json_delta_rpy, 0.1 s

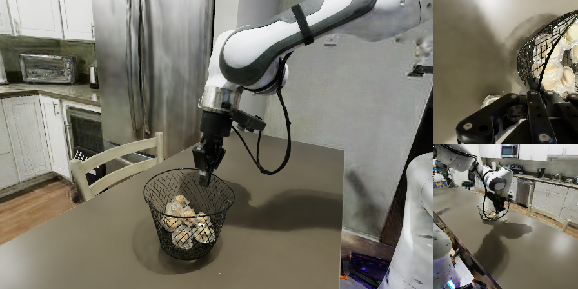R 479 97 117, 2 29 -96, 1 96 29, 3. Camera 227 567 400, 41 -85 -33, -89 -45 6

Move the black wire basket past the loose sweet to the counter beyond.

{"arm": {"position": {"x": 0.2, "y": -0.1, "z": 3.3}, "grip": 0.00}}
